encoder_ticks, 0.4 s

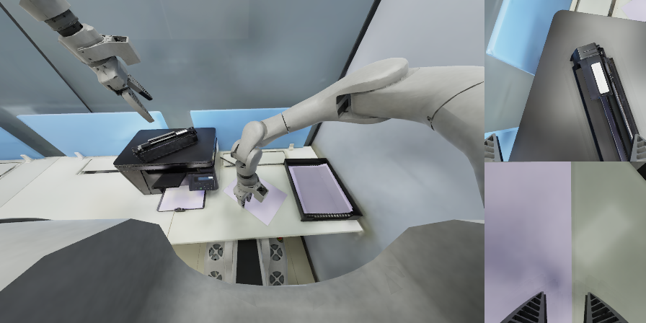R joints 19 -14 -121 -100 -40 43 46, 195 9 48, 0 0 -100, -76 64 0, 35. L joints -78 77 136 -104 -25 41 -74, 399 387 431, 31 -15 -94, -91 -34 -25, 119. Base. Head 0 47. Camera -114 25 678, 68 0 -73, 0 -100 0
2269,1884,671,906,1595,2533,2577,35,1163,2921,3592,861,1762,2516,1208,119,0,0,2048,2049,2584

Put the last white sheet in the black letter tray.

2267,1884,672,909,1592,2532,2575,37,1163,2921,3592,861,1762,2516,1208,119,0,0,2048,2049,2583
